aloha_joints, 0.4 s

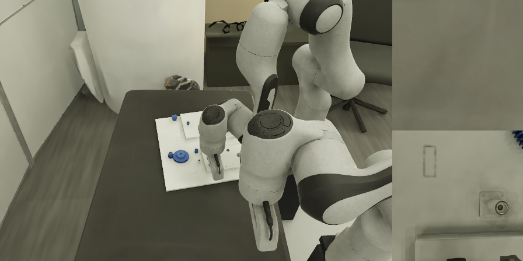R joints 30 21 -12 -151 -16 165 71, 378 -132 38, -3 -17 -99, 17 -97 16, 9. L joints -1 -37 -1 -160 1 119 44, 318 245 304, -6 3 -100, -1 -100 -3, 77. Camera 469 584 919, -3 -71 -71, -100 4 0
[-0.013, -0.649, -0.014, -2.785, 0.016, 2.076, 0.769, 0.99, 0.528, 0.361, -0.207, -2.628, -0.286, 2.883, 1.233, 0.11]

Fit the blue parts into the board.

[-0.013, -0.649, -0.014, -2.785, 0.016, 2.076, 0.769, 0.99, 0.521, 0.386, -0.181, -2.602, -0.262, 2.878, 1.236, 0.00]
